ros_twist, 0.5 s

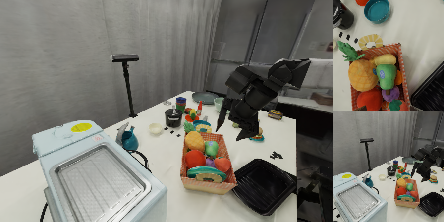R 513 -17 202, 38 -31 -87, -90 -33 -27, 74. Camera 437 430 500, 55 -69 -47, -77 -63 2

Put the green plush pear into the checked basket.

twist: {linear: {x: -0.001, y: 0.000, z: 0.001}, angular: {x: 0.00, y: 0.00, z: 0.00}}
gripper: {position: 0.074}
